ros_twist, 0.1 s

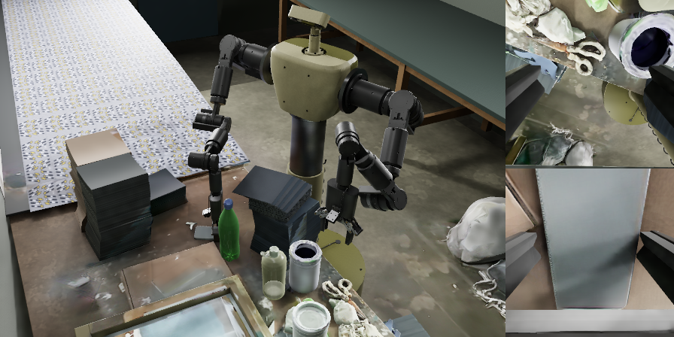R 432 -96 7, 0 0 -100, -77 -64 0, 78. L 403 413 277, -2 -3 -100, 3 -100 3, 78. Camera 1502 1047 1385, -61 -55 -56, -67 74 0

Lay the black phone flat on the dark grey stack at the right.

right_twist: {linear: {x: 0.000, y: 0.000, z: 0.000}, angular: {x: 0.00, y: 0.00, z: 0.00}}
right_gripper: {position: 0.039}
left_twist: {linear: {x: 0.000, y: 0.000, z: 0.000}, angular: {x: 0.00, y: 0.00, z: 0.00}}
left_gripper: {position: 0.078}
